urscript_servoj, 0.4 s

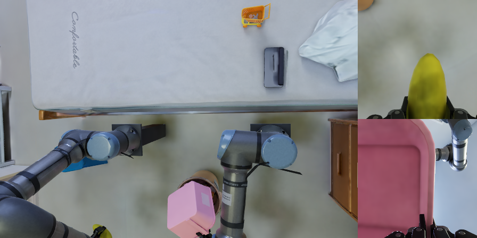R joints 85 -180 -40 -176 55 102, -465 -17 480, 69 52 49, -50 -14 86, 7. L joints -273 -109 -119 -42 90 -64, -496 497 527, 0 0 -100, -87 49 1, 46. Camera 151 -197 1535, -4 25 -97, -2 -97 -25
servoj([1.4912, -3.1479, -0.6992, -3.0776, 0.9610, 1.7874]) # right
rq_move(234) # right
servoj([-4.7667, -1.9110, -2.0746, -0.7248, 1.5690, -1.1110]) # left
rq_move(120) # left

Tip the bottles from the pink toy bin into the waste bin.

servoj([1.5030, -3.1923, -0.6246, -3.2260, 1.0123, 1.8642]) # right
rq_move(255) # right
rq_move(237) # left
